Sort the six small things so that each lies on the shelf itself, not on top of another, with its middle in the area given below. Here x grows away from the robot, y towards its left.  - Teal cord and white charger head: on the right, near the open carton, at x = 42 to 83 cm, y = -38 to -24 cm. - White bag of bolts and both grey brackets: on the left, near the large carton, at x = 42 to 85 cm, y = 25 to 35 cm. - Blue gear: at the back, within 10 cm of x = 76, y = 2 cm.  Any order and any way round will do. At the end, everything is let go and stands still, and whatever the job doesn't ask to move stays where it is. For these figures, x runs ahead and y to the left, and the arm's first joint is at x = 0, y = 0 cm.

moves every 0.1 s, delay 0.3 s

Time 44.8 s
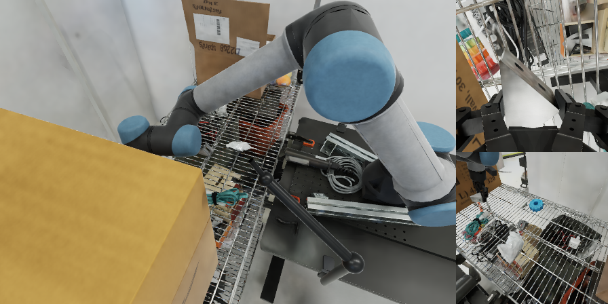C550 R455675347513597481557509582052

hold
R500506501
R500512501
R500514501
R500518501
R501521501
R501520501
R501521501
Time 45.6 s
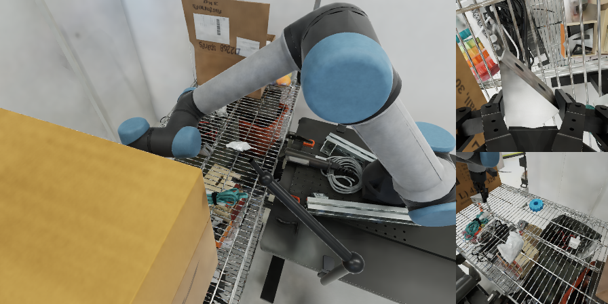C550 R454677347512597481557509582052

R501522501
R501520501
R501516501500500500521
R502511501500500500521
R502507501500500500521
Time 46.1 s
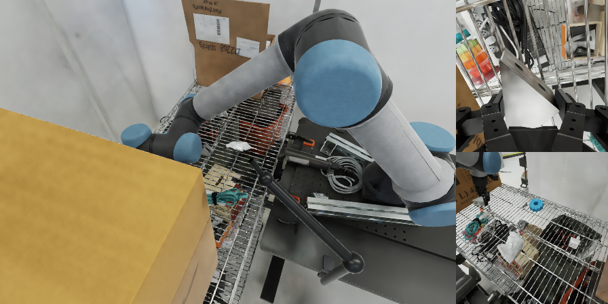C550 R454682347512597481556509582052

R502504501500500500521
R502503501500500500515
R501502501
R501502501
hold
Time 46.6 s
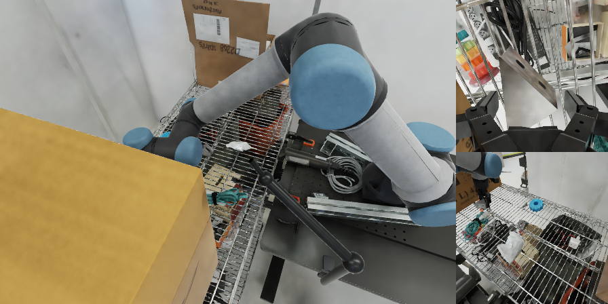C550 R454686347512597481556509582073

hold
hold
hold
hold
R500492500
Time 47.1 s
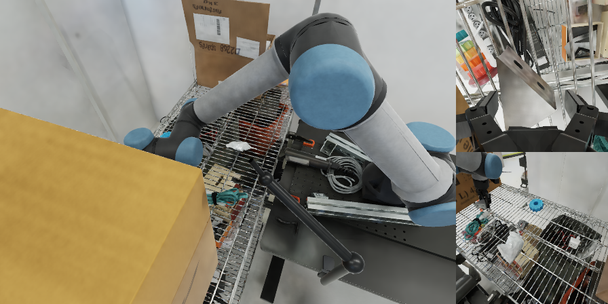C550 R455686347512597481556509582073

R500485500
R500475500
R499465500
R498458500
R498453500
R497461500
R497471500
R497480500
